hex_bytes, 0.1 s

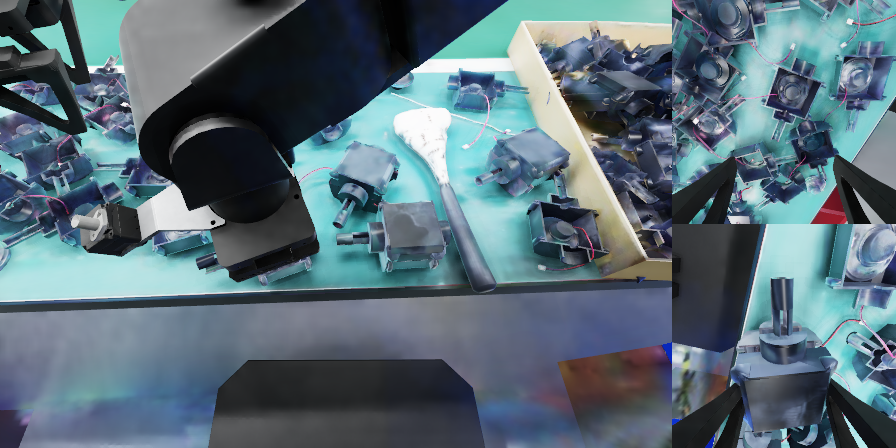R -63 256 141, -2 99 14, -37 -14 92, 60. L -251 186 250, 1 100 0, 34 0 -94, 76. Base. Camera 316, 0 86 51, 100 0 0

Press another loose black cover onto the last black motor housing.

7FD8098227F17FD800CDE8008008008008008003DD800800800
